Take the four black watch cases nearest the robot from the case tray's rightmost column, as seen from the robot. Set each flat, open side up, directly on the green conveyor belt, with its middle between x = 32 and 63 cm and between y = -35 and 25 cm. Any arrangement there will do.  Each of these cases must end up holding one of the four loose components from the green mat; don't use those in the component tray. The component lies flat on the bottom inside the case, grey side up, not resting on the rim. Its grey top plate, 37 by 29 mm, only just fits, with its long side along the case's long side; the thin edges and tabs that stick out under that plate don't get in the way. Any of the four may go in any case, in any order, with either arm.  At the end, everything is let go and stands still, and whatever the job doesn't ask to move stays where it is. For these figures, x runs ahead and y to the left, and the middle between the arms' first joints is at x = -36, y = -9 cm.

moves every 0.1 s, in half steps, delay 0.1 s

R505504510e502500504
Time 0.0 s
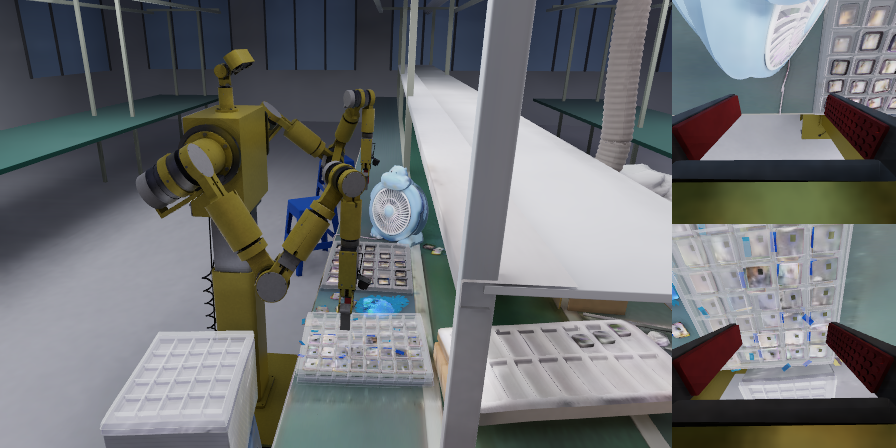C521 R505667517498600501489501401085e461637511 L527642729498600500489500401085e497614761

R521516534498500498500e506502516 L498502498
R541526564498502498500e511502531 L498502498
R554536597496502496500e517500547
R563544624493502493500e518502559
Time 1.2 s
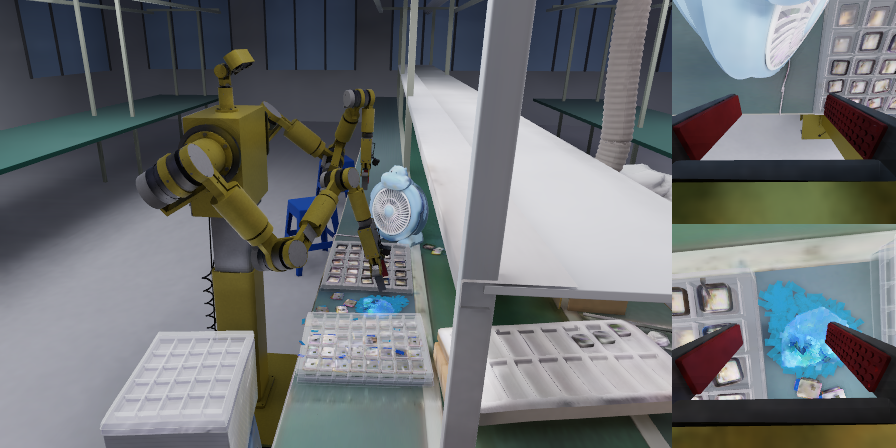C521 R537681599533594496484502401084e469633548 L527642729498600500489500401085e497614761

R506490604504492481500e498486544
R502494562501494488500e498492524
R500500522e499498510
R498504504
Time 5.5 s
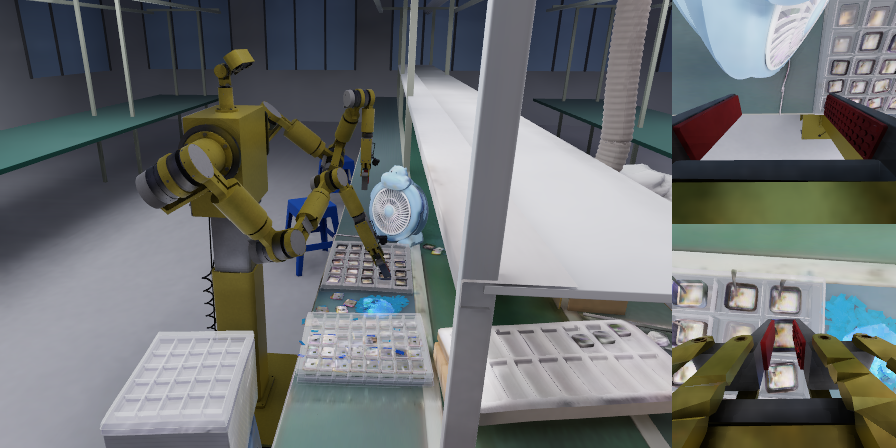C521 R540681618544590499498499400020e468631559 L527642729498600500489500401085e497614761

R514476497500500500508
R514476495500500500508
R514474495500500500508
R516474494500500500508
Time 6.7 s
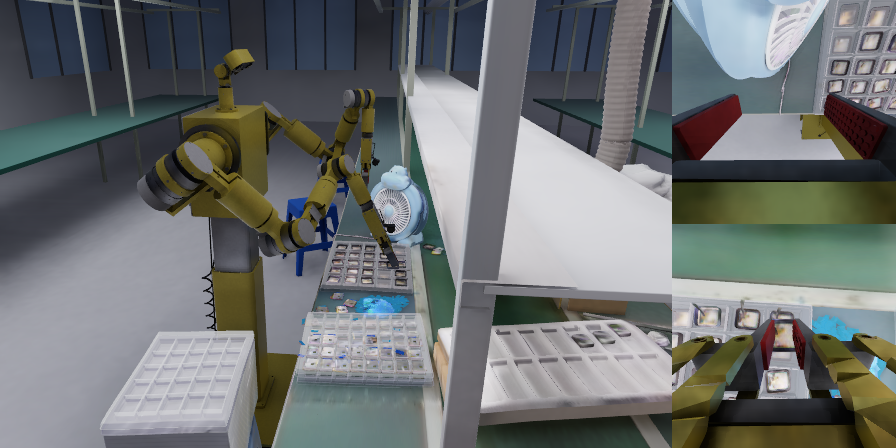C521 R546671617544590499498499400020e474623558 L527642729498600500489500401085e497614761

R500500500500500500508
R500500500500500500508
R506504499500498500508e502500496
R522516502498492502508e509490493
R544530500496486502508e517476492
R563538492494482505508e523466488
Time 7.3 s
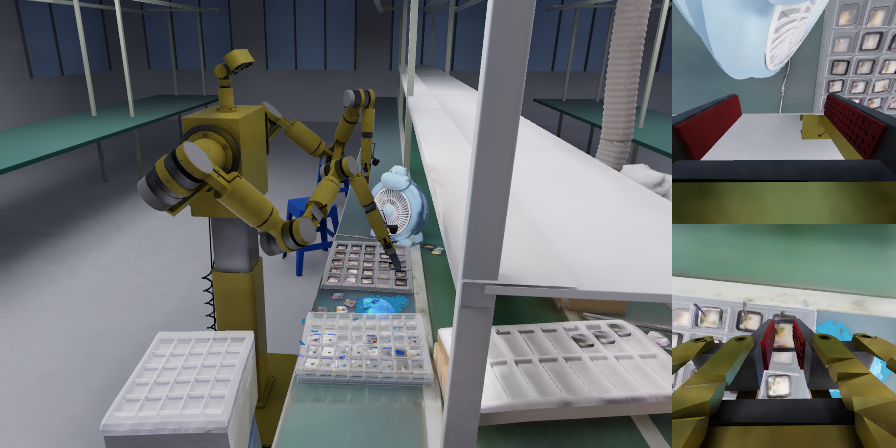C521 R549673618543590501504499400020e475621557 L527642729498600500489500401085e497614761

R579542482494482505508e529456489
R590540471498484502508e529452487
R592536459500486502508e529448485
R595524448502492500508e527446487
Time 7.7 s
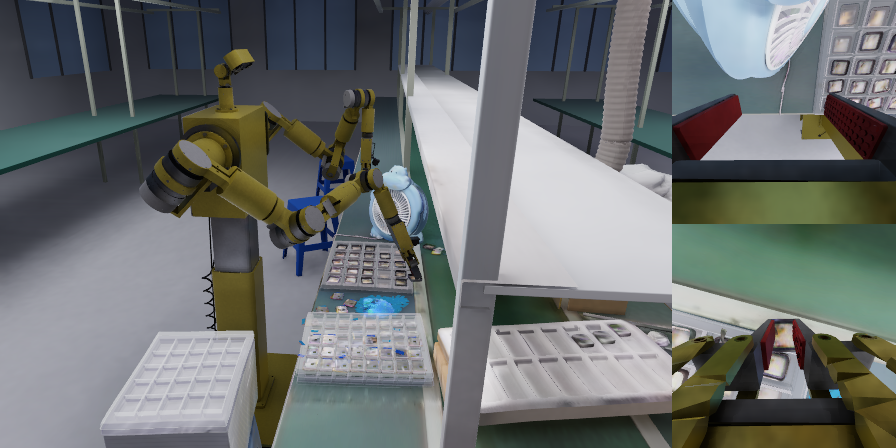C521 R566683615540591505519497402020e481613554 L527642729498600500489500401085e497614761

R591514443504496498508e523450488
R579504444504496496508e517456488
R562496452504498496508e513468491
R535496470502500496508e507482493
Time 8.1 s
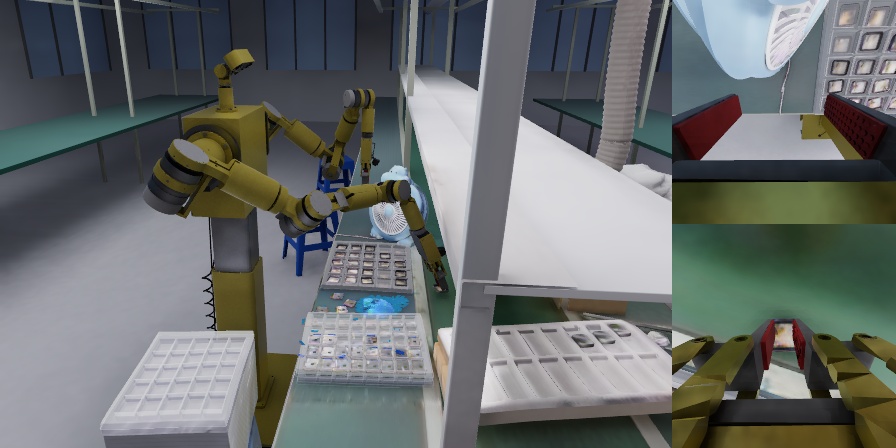C521 R585685604542590510524499403020e485603552 L527642729498600500489500401085e497614761

R513498489502502498508e504494496
R502500498500500500508
R500500500500500500508
R500500500500500500508
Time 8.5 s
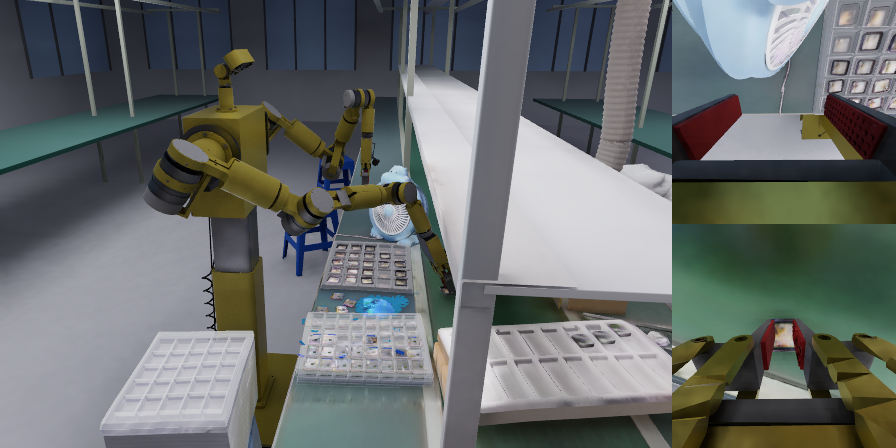C521 R588685601543590510523500403020e486601551 L527642729498600500489500401085e497614761

R500500498500500500508
R500500500500500500508
R500500500500500500508
R500500500500500500508
R500500500500500500508
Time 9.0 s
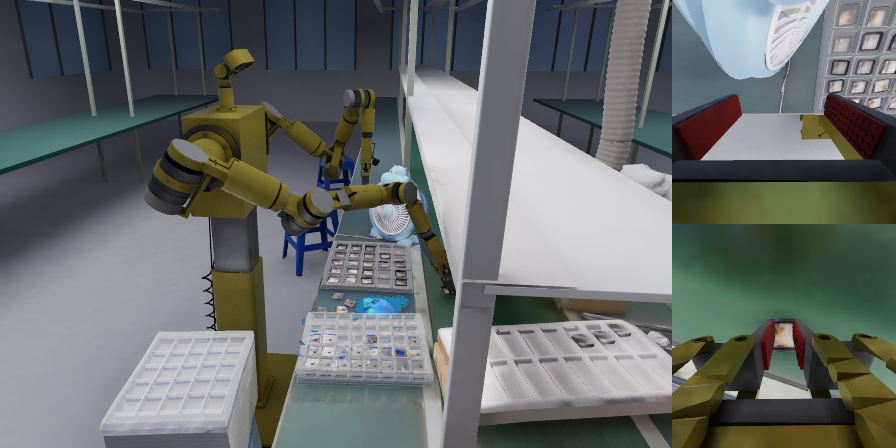C521 R588685600543590510523500403020e486601551 L527642729498600500489500401085e497614761

R500510500500500500508
R500522500500500500508
R498524502500500500508
R498524502500500500508
R498516500500500500508
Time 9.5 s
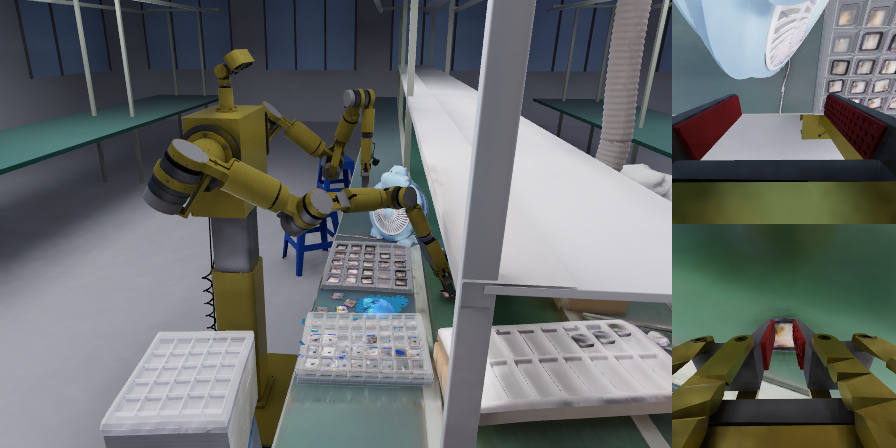C521 R588688601543590510522501403020e486602552 L527642729498600500489500401085e497614761

R498508500500500500508
R500506500500500500508e497500512
R500506500500500500508e497500512
R500502502500500502496
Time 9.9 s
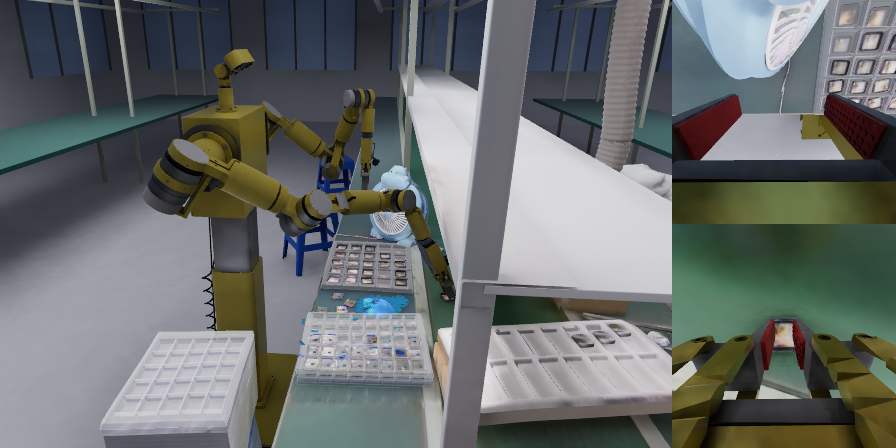C521 R588691600543590510523500403020e485603552 L527642729498600500489500401085e497614761

hold
hold
hold
hold
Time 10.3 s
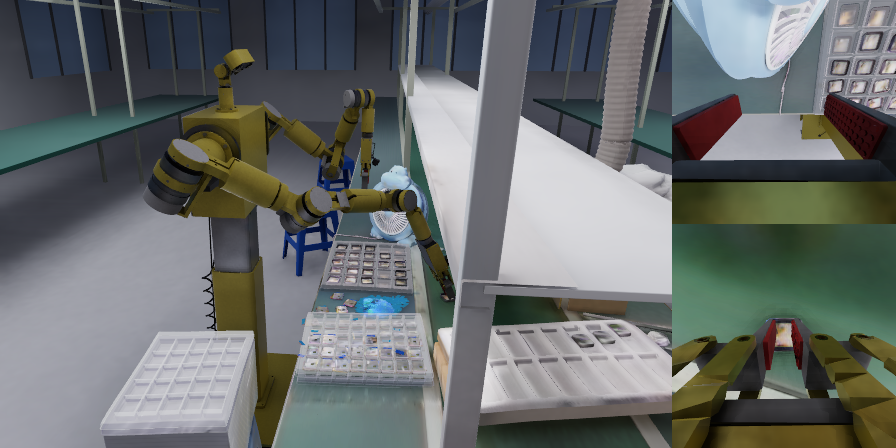C521 R588691600543590510523500403017e485601554 L527642729498600500489500401085e497614761

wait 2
R500488498
R502478496
R502484498
R494486497
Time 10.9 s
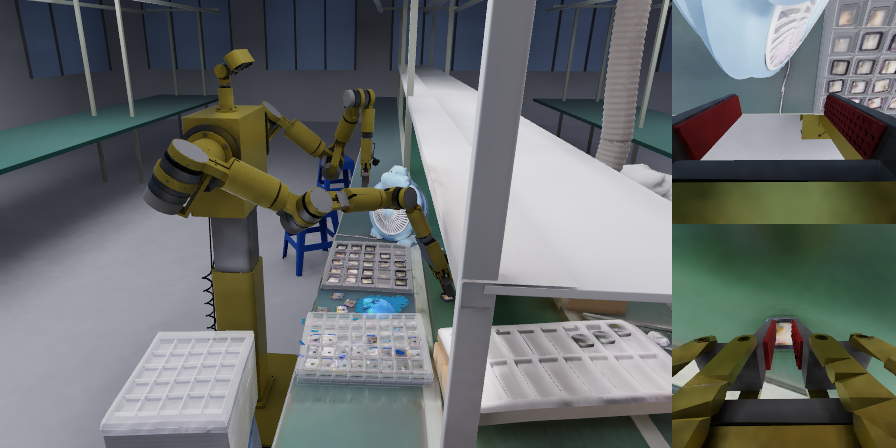C521 R588689601542590510523500403017e485602553 L527642729498600500489500401085e497614761

R487480495
R491488495
R492486497500500498540
R488480497500500500540
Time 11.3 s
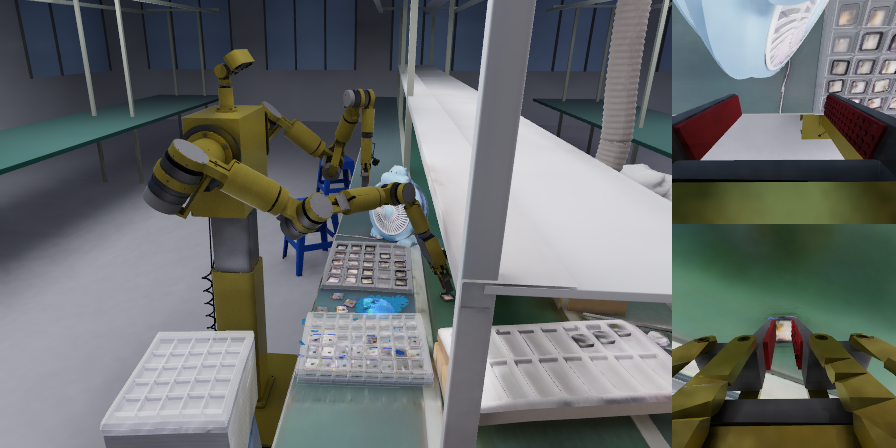C521 R586685600543590510523500403022e486604548 L527642729498600500489500401085e497614761

R487478495500500500531
R489474495500500500512
R488476497
R494486499e496514496
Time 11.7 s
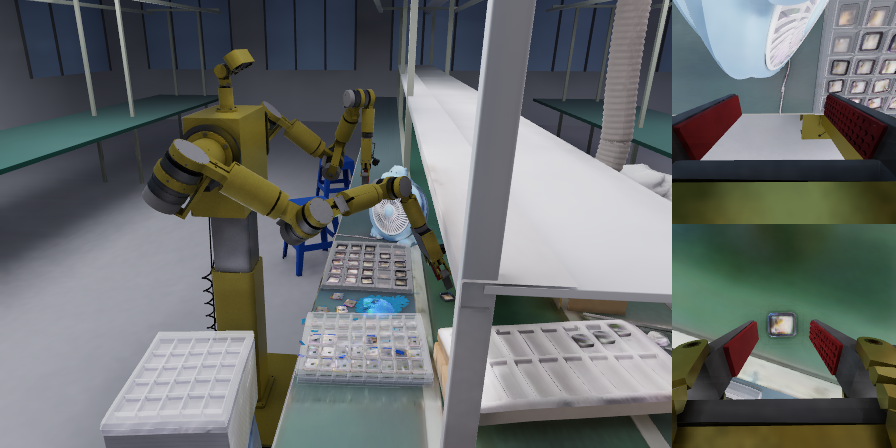C521 R583680599542590510523500403057e486606544 L527642729498600500489500401085e497614761

Re494512503
hold
hold
hold
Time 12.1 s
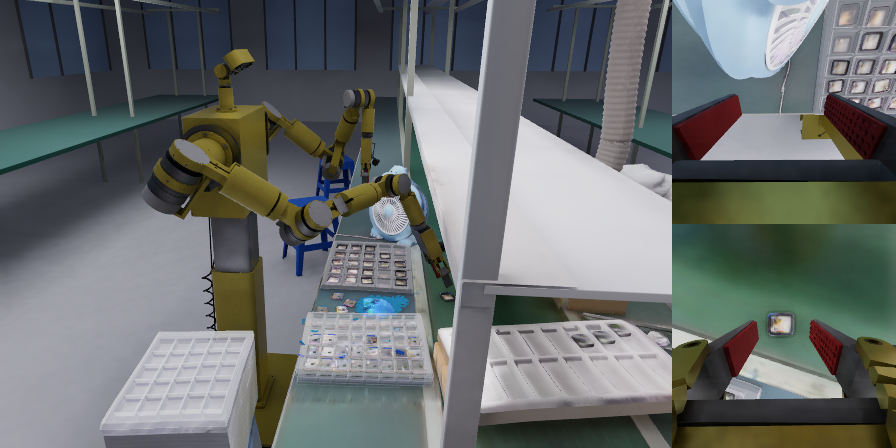C521 R583679599543590510523500403057e485607544 L527642729498600500489500401085e497614761

hold
hold
R487504507e496510502
R449518529496500504500e487530509
R406532549493502507500e476548524
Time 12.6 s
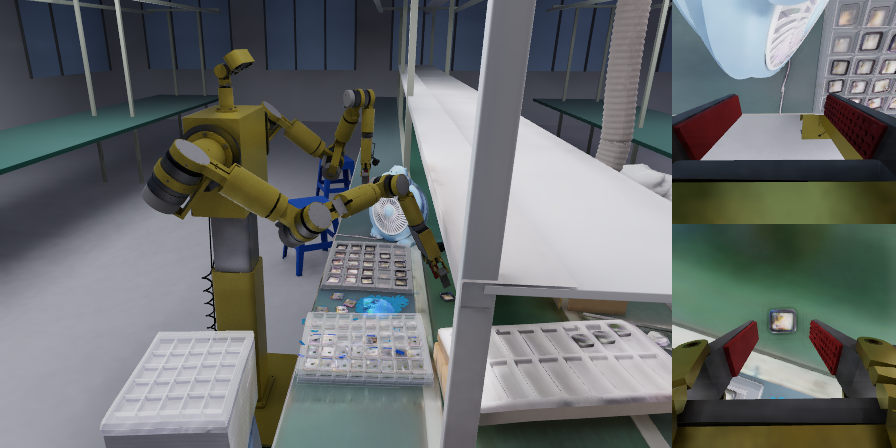C521 R580680600542590509522499403057e484610545 L527642729498600500489500401085e497614761

R374530567493504507500e465566532
R350522571495506507500e453574537
R344504568498508504500e445576538
R351490555504512502500e441570536
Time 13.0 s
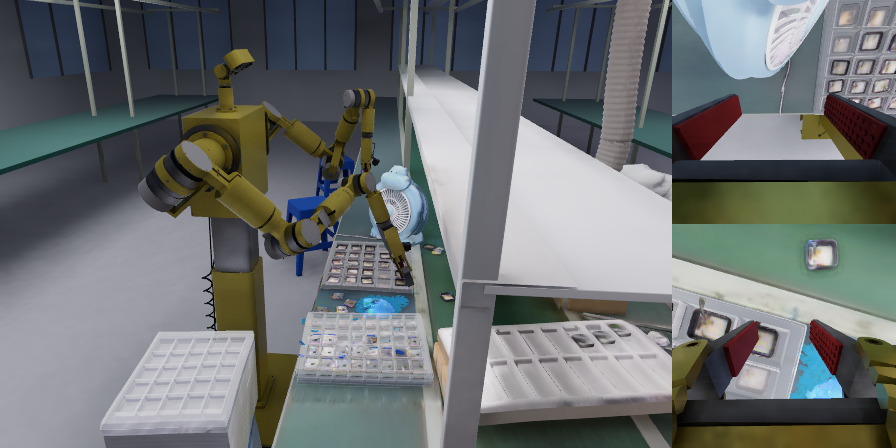C521 R552684612538593502517495402057e476623551 L527642729498600500489500401085e497614761

R369482541508514501500e445558532
R400482526506512501500e454542527
R441488514504508502500e472524519
R477496506e489508507
